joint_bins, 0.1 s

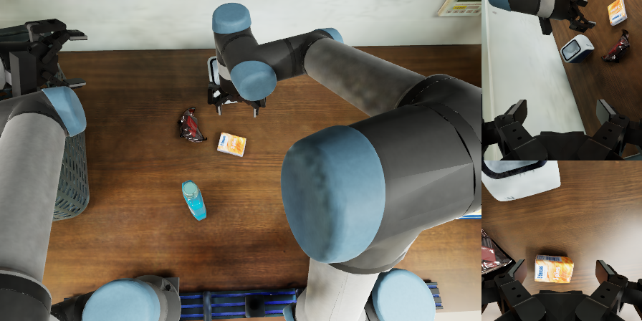R joints -164 -68 104 -116 -91 25, 477 28 98, -16 -5 -99, -14 -99 8, 85. L joints -164 -96 125 -150 -136 127, 465 341 337, 55 -58 -60, -56 27 -78, 85. Camera 19 57 894, 37 -4 -93, -4 -100 2

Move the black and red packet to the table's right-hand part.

141 137 123 114 129 114 255 128 128 128 128 128 128 255
